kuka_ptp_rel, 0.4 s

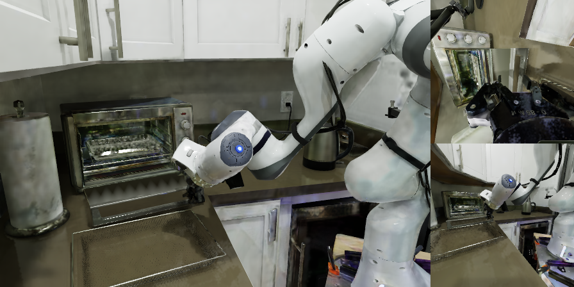R joints -52 -21 68 -145 -77 154 36, 544 69 90, 68 -49 -55, -44 32 -84, 57. Camera 86 787 457, 43 -86 -27, -90 -44 0

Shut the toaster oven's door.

PTP_REL {A1 -11.61, A2 6.44, A3 9.31, A4 3.46, A5 -8.17, A6 -2.87, A7 3.91}
GRIP(56.9)
